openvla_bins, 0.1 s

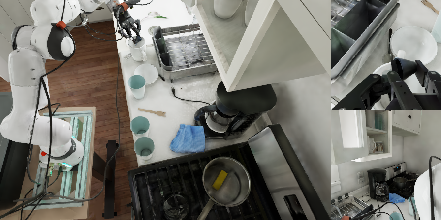R -152 -379 1141, 49 79 37, -72 61 -34, 33. Camera 1017, 1 -45 -89

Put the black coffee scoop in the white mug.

128 129 131 128 129 128 1
